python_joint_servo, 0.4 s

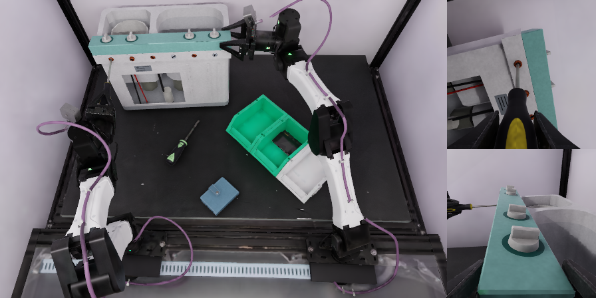R joints 20 146 137 14 -68 6, 540 52 312, 4 100 3, 100 -4 -1, 57. L joints 19 53 23 30 12 -75, 337 375 275, 100 10 0, 3 -25 97, 26. Camera -176 22 955, 47 3 -88, 4 -100 -1
right.servo_j([0.345, 2.556, 2.395, 0.250, -1.190, 0.098])
right.gripper.move(0.057)
left.servo_j([0.324, 0.931, 0.404, 0.529, 0.214, -1.312])
left.gripper.move(0.026)

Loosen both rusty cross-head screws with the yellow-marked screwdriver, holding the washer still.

right.servo_j([0.345, 2.556, 2.395, 0.249, -1.191, 0.097])
right.gripper.move(0.051)
left.servo_j([0.330, 0.885, 0.382, 0.503, 0.215, -1.945])
left.gripper.move(0.015)
